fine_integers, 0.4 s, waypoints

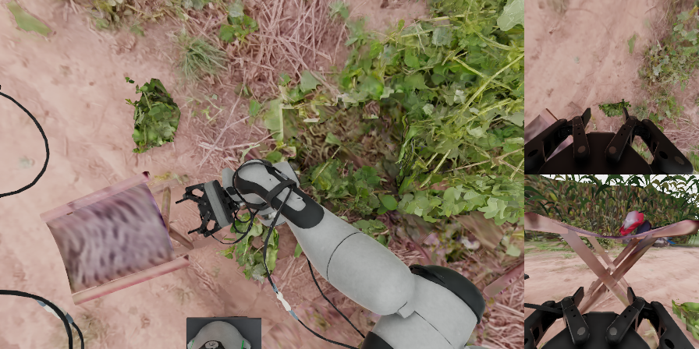R 385 401 187, -36 91 -18, 93 37 1, 89. L 642 685 493, 24 10 -97, 92 -36 19, 70. Camera 487 145 1055, 3 3 -100, -1 -100 -3
38467,40083,18729,-10179,-15220,-8699,8949,64219,68531,49298,25144,17503,3911,6990

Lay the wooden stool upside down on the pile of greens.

37699,45483,16405,-10378,-15135,-8881,8960,64201,68517,49284,25160,17492,3903,7048
